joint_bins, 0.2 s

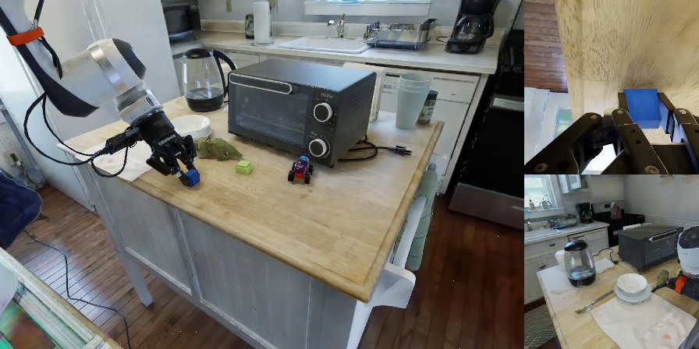R joints 23 18 -21 -144 -58 145 144, 429 -82 23, 1 -57 -82, 100 4 -1, 32. Camera 22 -557 413, 70 45 -55, 52 -85 -4

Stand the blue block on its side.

128 128 128 128 128 128 128 1
